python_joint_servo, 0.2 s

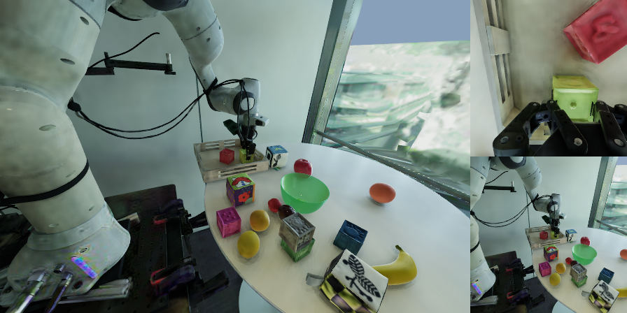R joints 29 32 -1 -112 1 144 30, 549 291 34, 0 0 -100, 4 100 0, 45. Camera 225 -362 428, 33 81 -48, 93 -36 2
arm.servo_j([0.513, 0.561, -0.023, -1.950, 0.023, 2.506, 0.525])
arm.gripper.move(0.045)

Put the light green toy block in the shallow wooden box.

arm.gripper.move(0.013)
